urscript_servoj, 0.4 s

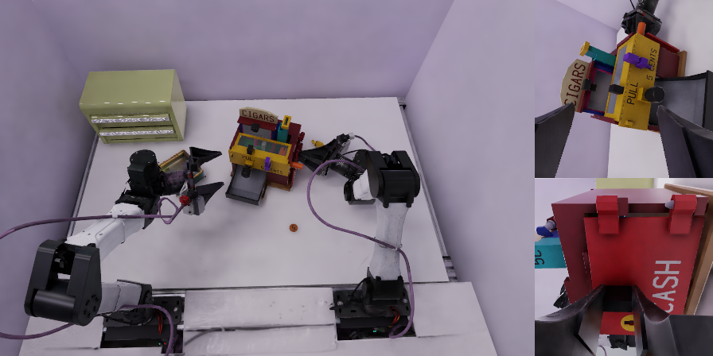R joints -1 133 51 84 -55 91, 439 -153 89, 58 81 2, 1 1 -100, 28. L joints -12 77 36 27 66 73, 313 97 213, 19 -98 -10, -51 -1 -86, 86. Camera -156 -6 958, 51 -3 -86, -4 -100 1
servoj([-0.0203, 2.3221, 0.8901, 1.4582, -0.9635, 1.5934]) # right
rq_move(173) # right
servoj([-0.2114, 1.3355, 0.6239, 0.4636, 1.1491, 1.2728]) # left
rq_move(1) # left

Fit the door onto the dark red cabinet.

servoj([0.0266, 2.2842, 0.8165, 1.4740, -0.8081, 1.5785]) # right
rq_move(255) # right
rq_move(0) # left
